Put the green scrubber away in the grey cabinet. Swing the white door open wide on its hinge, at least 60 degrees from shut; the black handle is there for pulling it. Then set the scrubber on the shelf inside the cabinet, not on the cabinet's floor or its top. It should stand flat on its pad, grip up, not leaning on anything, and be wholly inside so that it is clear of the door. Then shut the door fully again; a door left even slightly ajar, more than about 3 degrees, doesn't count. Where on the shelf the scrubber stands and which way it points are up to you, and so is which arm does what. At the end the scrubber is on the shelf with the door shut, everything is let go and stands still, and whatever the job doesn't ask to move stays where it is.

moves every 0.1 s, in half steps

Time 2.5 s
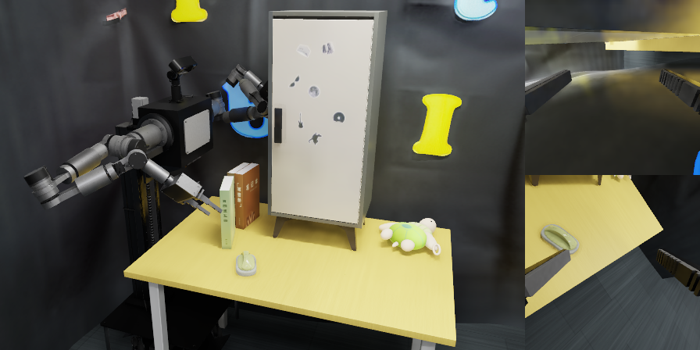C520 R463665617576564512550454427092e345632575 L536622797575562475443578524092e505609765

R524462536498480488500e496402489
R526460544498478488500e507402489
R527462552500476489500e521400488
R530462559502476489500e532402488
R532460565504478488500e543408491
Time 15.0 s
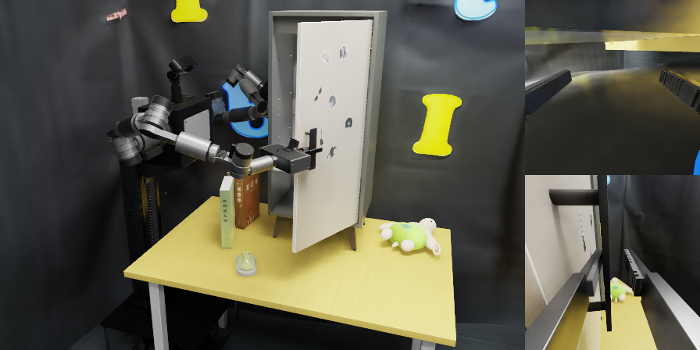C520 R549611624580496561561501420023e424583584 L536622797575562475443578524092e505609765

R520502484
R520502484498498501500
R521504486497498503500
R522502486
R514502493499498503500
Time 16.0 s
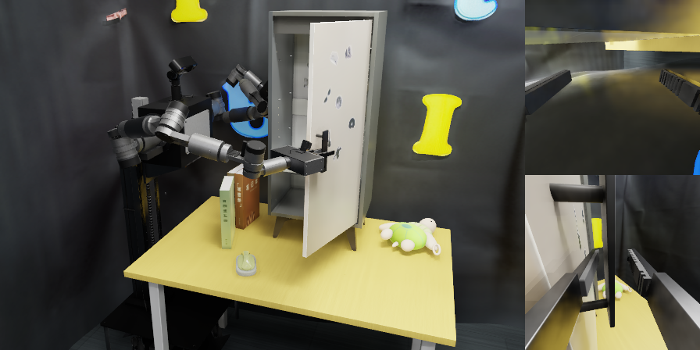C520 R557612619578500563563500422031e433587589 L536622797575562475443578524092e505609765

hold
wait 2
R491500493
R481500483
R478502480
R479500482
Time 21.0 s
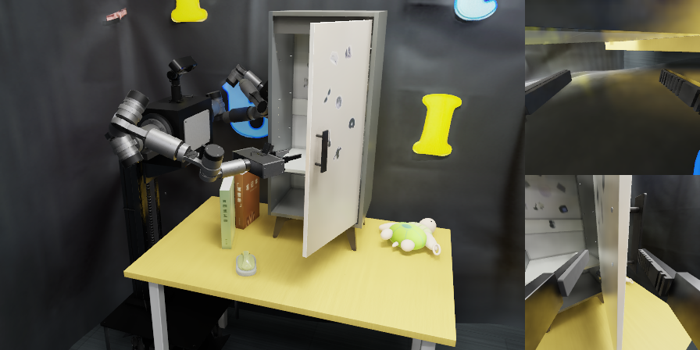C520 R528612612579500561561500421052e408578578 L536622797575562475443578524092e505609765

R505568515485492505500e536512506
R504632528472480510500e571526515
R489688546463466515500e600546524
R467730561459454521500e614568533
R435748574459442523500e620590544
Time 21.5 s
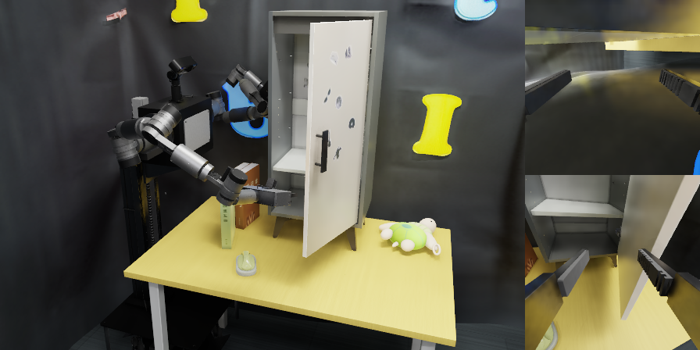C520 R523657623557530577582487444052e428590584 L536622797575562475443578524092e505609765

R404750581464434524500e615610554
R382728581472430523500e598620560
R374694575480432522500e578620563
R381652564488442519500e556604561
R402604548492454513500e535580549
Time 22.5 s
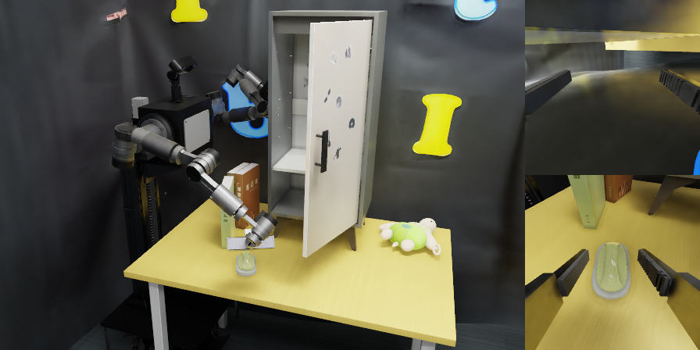C520 R489714644491554584599500511052e452623602 L536622797575562475443578524092e505609765

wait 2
R498510505
R496520512
R497524514500502500500
R495524517
R495522515
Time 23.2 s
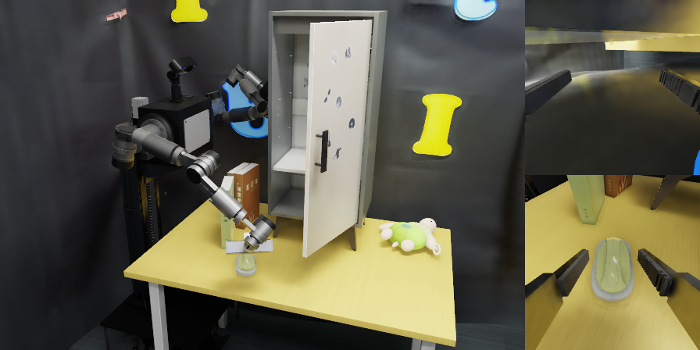C520 R488719646492555583600501510052e452625603 L536622797575562475443578524092e505609765

R495522515500502500500
R497522514
R497520516
R498522518
R498522518
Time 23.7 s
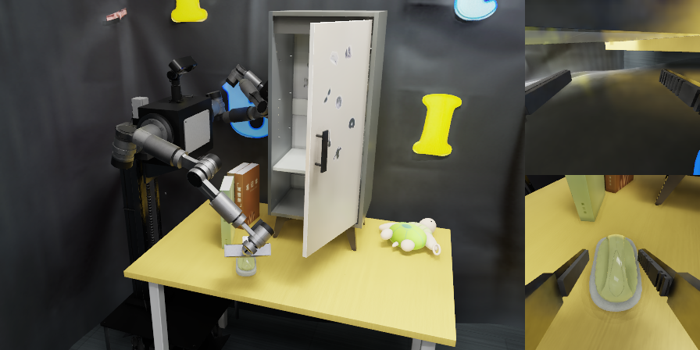C520 R486725651492555583600501509052e452628604 L536622797575562475443578524092e505609765

R498520518
R500520517
R500514511
R499512509
R500512511
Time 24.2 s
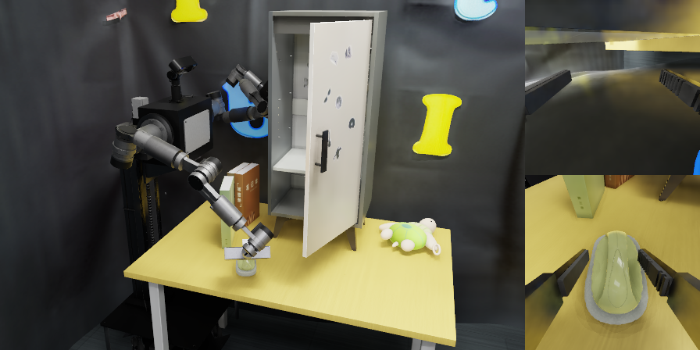C520 R486730654492555583600501509052e453631606 L536622797575562475443578524092e505609765

R498512513
R500510511
R499506504500502500493
R500502500500502500493
R501500502500500500486
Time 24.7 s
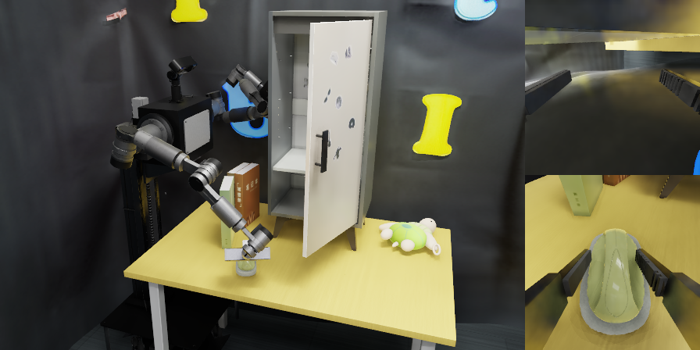C520 R486732656493555583600501508044e453633607 L536622797575562475443578524092e505609765

R501500502500500500486
R500500500500500500486
R500500500500500500486
R500500500500500500486
R500500500500500500486
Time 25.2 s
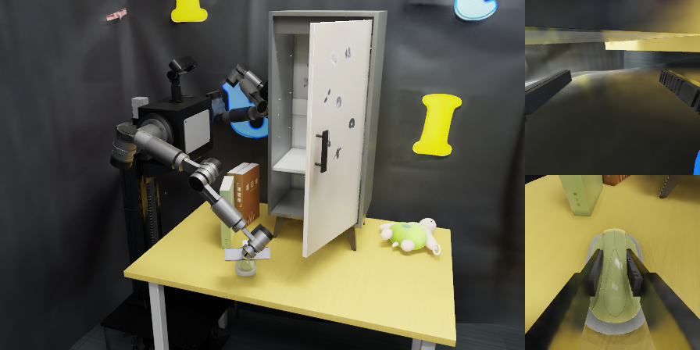C520 R486732656493555583600501508021e453633607 L536622797575562475443578524092e505609765

R500500500500500500487
R500500500500500500488
R500500500500500500493
R500500500500500500493
R500492500500500500493
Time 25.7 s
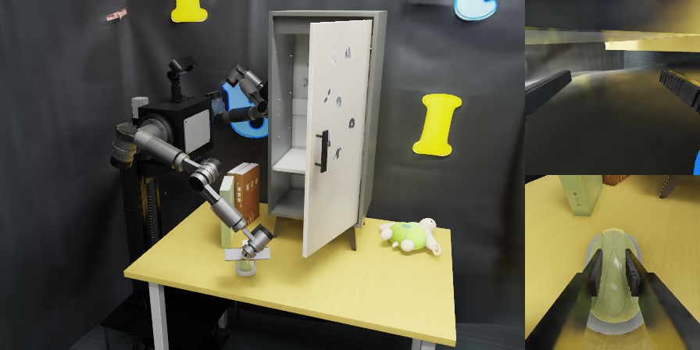C520 R486731656493555583600501508020e453632607 L536622797575562475443578524092e505609765

R500486500
R501480496
R501476491
R503474490
R501472491
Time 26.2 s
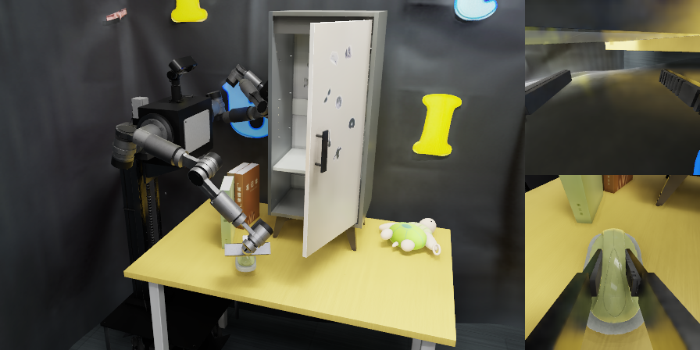C520 R487725655493555583600500508020e453627605 L536622797575562475443578524092e505609765

R501472491
R503476490
R502488495
hold
hold
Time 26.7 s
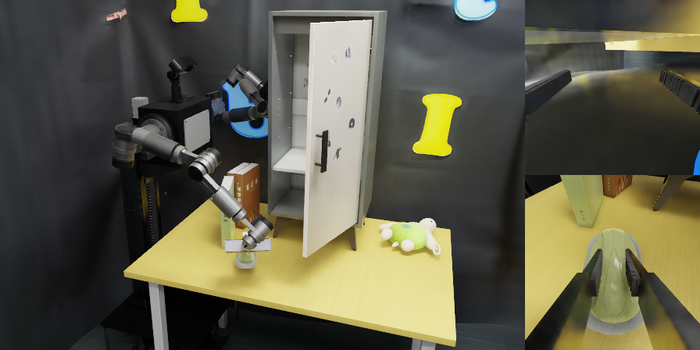C520 R487722653493555583600500508020e453622604 L536622797575562475443578524092e505609765

hold
R505494502e501498502
R527478509500504500490e504486505
R554456519498508501490e505470509
R574432529496510499490e509454514
R588412537496512499490e509442520
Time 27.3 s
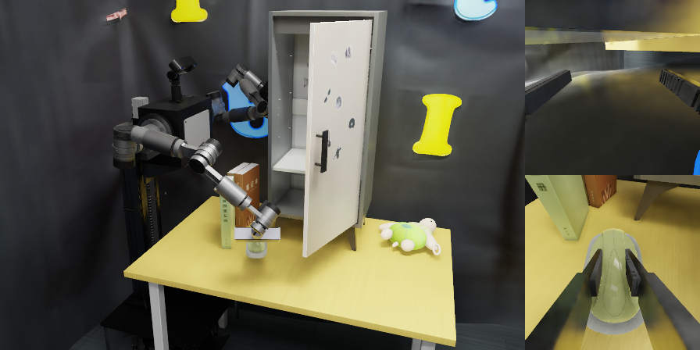C520 R500710658498556583600502501020e454615606 L536622797575562475443578524092e505609765

R599392545497514499490e508436523
R600376553497516499490e506430528
R596362559497516499490e501424532
R589352564499516498490e497424533
R579348567501516497490e493424534
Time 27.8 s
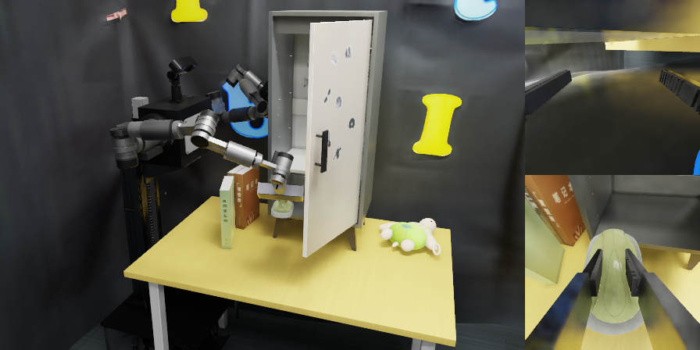C520 R524675674511557581599503485020e454596614 L536622797575562475443578524092e505609765

R562356567501516497490e489428534
R548364568502514499490e486432533
R537374561501512497490e486442533
R525396553501510497490e486452526
R516422539502506499490e488468519
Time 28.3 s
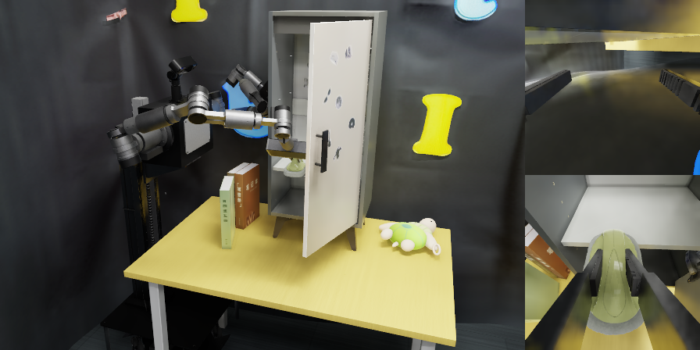C520 R535642689521556580596502473020e451581622 L536622797575562475443578524092e505609765

R506456523e494482513
R502484510e497490503
R501498502
hold
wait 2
R515504512500506500490e501498508
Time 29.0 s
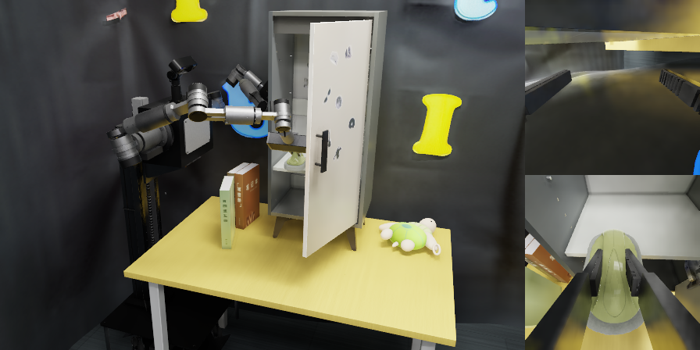C520 R537639692522556580596502472020e451580626 L536622797575562475443578524092e505609765

R548514544496518501490e513502542
R579518584494528500490e523510583
R589514619495532498490e524518608
R582502632501532496490e518524615
R560492625504524494490e509522601
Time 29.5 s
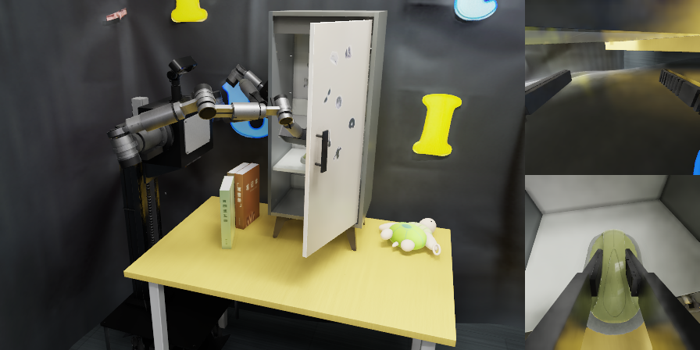C520 R557640718543557570585501447020e455582646 L536622797575562475443578524092e505609765

R534492581504514494490e504518564
R508498535e501506525
R502498506
hold
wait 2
R500512500
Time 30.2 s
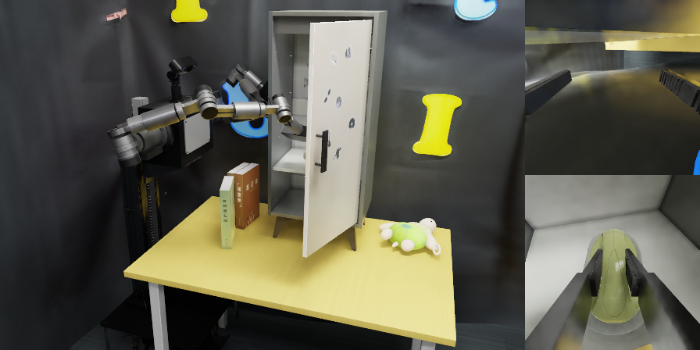C520 R560640725547555569583500444020e456584653 L536622797575562475443578524092e505609765

R500524500
R500528500
R501526502
R501520502
R498518501
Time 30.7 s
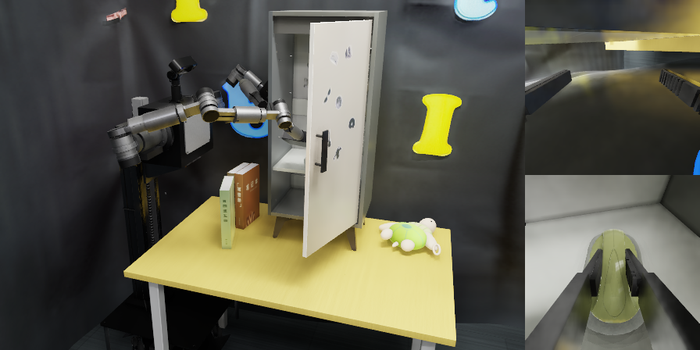C520 R560646725548555569582500443020e457587652 L536622797575562475443578524092e505609765

R500514500
R500512500
R500508500500500500524
R502502499500500500524
R500500500500498500515
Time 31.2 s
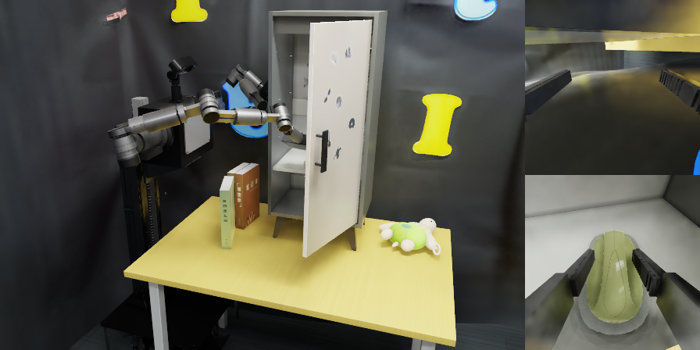C520 R560648725547555569583500444041e457588652 L536622797575562475443578524092e505609765

hold
hold
hold
hold
R496490495
R491480488
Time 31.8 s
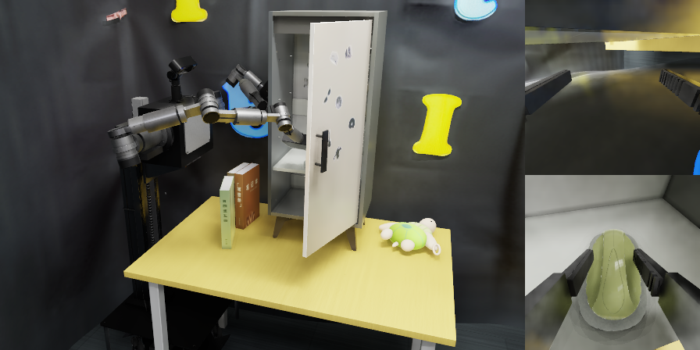C520 R560647724547555569583500444043e457587651 L536622797575562475443578524092e505609765

R491476486
R493478486
R493478486
R490478484
R490478484
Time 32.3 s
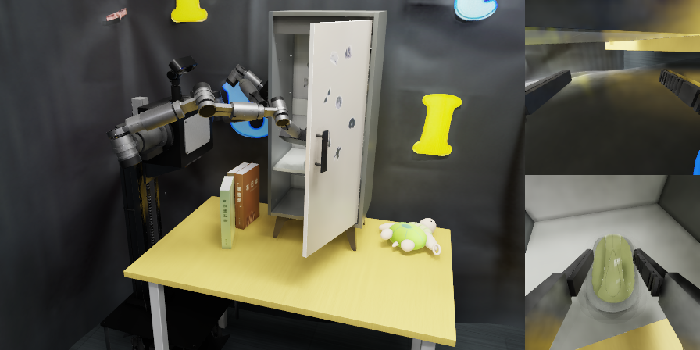C520 R557641721547555569583500444043e454581647 L536622797575562475443578524092e505609765

R491478486
R491476486
R493480488
R497490492
hold
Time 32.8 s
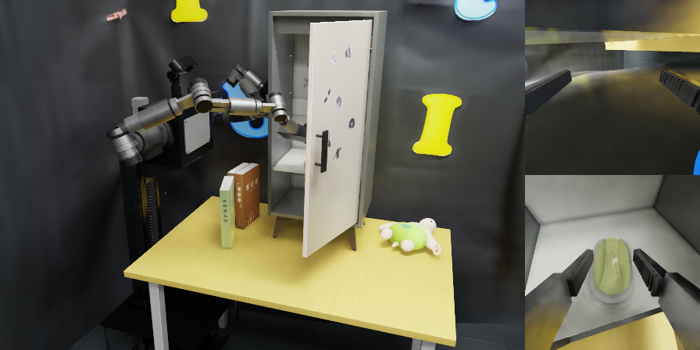C520 R556637718547555569583500444043e452577644 L536622797575562475443578524092e505609765

hold
hold
R498500494e499498496
R497498474501500502500e498496477
R493494445503500503500e496496453
R487490422508498504500e492494431
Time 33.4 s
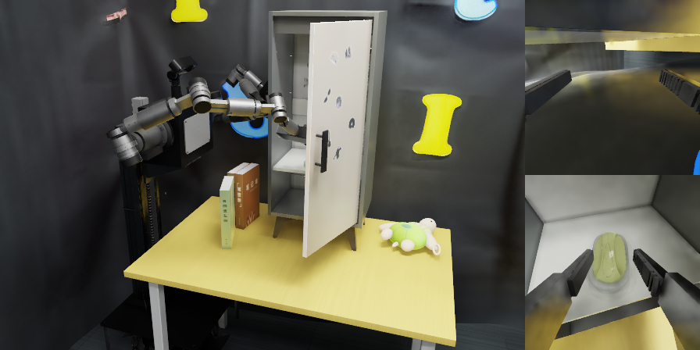C520 R554636710546554571583502445043e451576637 L536622797575562475443578524092e505609765

R478484404510498505500e485496412
R467478391511496502500e475496396
R458472383513494500500e464500388
R449462376516494498500e452506379
R436454381519492493500e439510377
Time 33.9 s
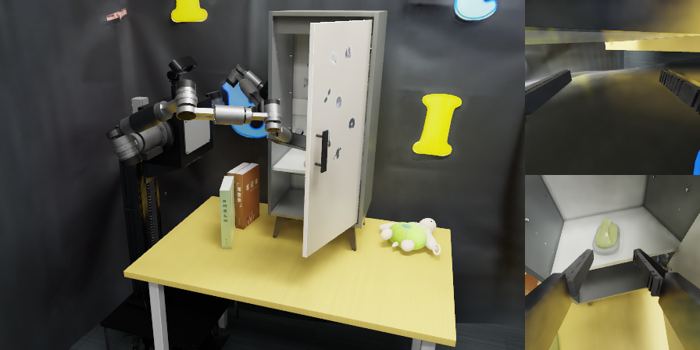C520 R542629680541545580587509451043e441576609 L536622797575562475443578524092e505609765

R426448384519490489500e426514382
R420442384518492485500e415520388
R412440396517492481500e408524397
R410442405515492477500e406528410
R411446413513492476500e408530427
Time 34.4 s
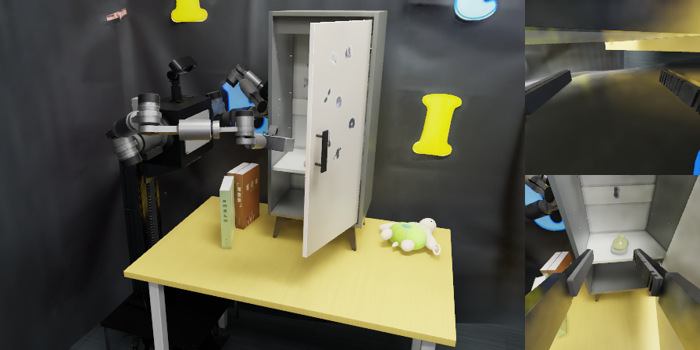C520 R518614654538525589592501460043e419582582 L536622797575562475443578524092e505609765

R414452420512494479500e412530438
R422460437510496480500e421528452
R436468451506496481500e432524465
R453478464503498486500e454520478
R473488478504500492500e470512487
